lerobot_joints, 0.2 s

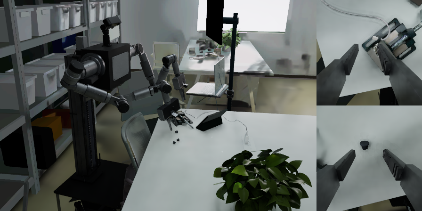R joints 145 -125 -106 -42 -2 89 61, 404 90 49, 17 20 -96, -39 -88 -26, 44. L joints -108 -84 108 -134 -10 134 -25, 387 393 139, 28 -2 -96, 0 -100 2, 30. Camera 940 -1679 870, -32 88 -34, 94 34 0
{"right_j1.pos": 145.4, "right_j2.pos": -124.6, "right_j3.pos": -105.7, "right_j4.pos": -41.8, "right_j5.pos": -1.8, "right_j6.pos": 88.7, "right_j7.pos": 60.7, "right_grip.pos": 48, "left_j1.pos": -108.5, "left_j2.pos": -83.8, "left_j3.pos": 107.7, "left_j4.pos": -134.2, "left_j5.pos": -10.0, "left_j6.pos": 133.8, "left_j7.pos": -24.8, "left_grip.pos": 33}

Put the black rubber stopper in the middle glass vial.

{"right_j1.pos": 145.4, "right_j2.pos": -124.6, "right_j3.pos": -105.7, "right_j4.pos": -41.4, "right_j5.pos": -1.8, "right_j6.pos": 88.2, "right_j7.pos": 60.8, "right_grip.pos": 39, "left_j1.pos": -108.5, "left_j2.pos": -83.8, "left_j3.pos": 107.7, "left_j4.pos": -134.2, "left_j5.pos": -10.0, "left_j6.pos": 133.8, "left_j7.pos": -24.8, "left_grip.pos": 33}
